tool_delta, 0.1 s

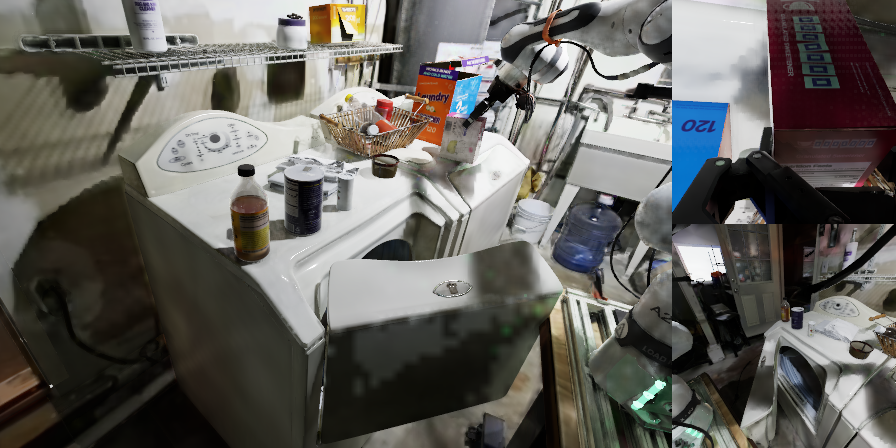R 466 296 1179, -42 87 26, -54 -1 -84, 66. Camera 427, 3 52 85, 100 -7 0

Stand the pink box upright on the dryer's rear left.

R463518436501500500460
